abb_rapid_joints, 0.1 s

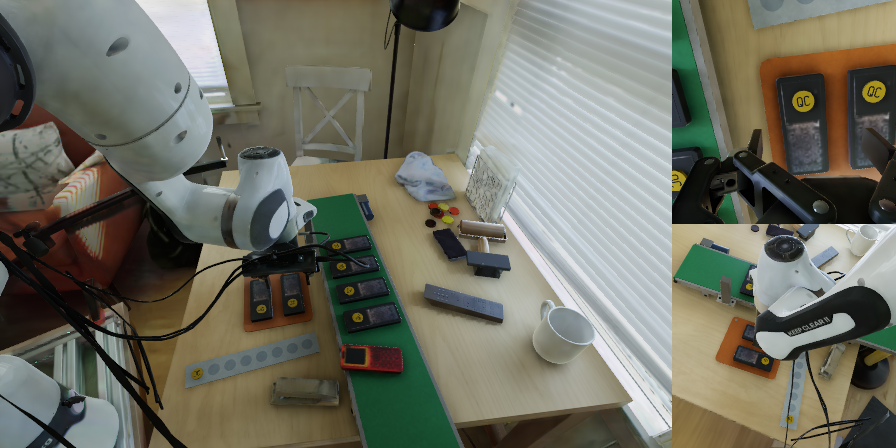R joints -28 23 36 -142 -41 155 -18, 445 102 59, 1 -4 -100, -89 45 -2, 88. Camera 303 -359 679, 38 63 -68, 85 -53 -2
MoveAbsJ [-28.2,22.6,36.2,-142.1,-40.8,154.8,-17.9], vmax, fine, tool0;
g_MoveTo 88.3;

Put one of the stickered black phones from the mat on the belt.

MoveAbsJ [-25.8,28.9,33.2,-138.4,-44.9,156.6,-21.3], vmax, fine, tool0;
g_MoveTo 88.6;
